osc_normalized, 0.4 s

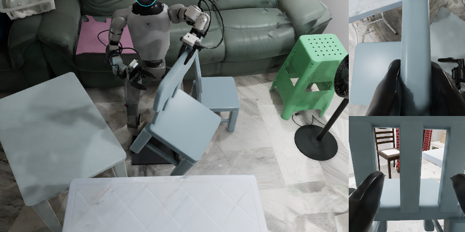R 300 -2 909, 54 84 4, 84 -54 -1, 73. L 373 139 1115, 50 -45 -75, -49 -85 18, 23. Camera 1338 34 2011, -61 5 -79, 4 100 3

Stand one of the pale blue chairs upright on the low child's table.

[0.000, 0.000, 0.000, 0.000, 0.000, 0.000, -0.86, -0.003, -0.008, 0.008, -0.004, -0.003, -0.010, 1.00]
